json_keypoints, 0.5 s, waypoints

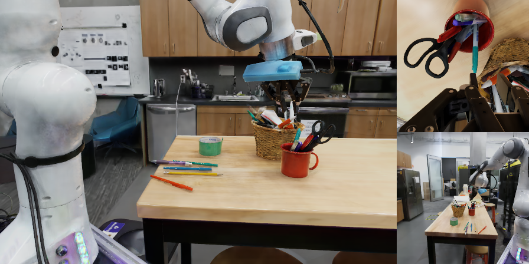R 552 -251 197, 43 -8 -90, 2 100 -7, 27. Camera -199 -513 337, 76 60 -27, 62 -79 -1
{"arm": {"points": [500.4, -242.4, 304.6, 551.9, -275.1, 198.6, 552.8, -227.7, 195.1]}}

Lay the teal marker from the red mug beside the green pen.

{"arm": {"points": [539.0, -250.3, 206.1, 591.7, -282.3, 101.2, 595.2, -242.5, 98.4]}}
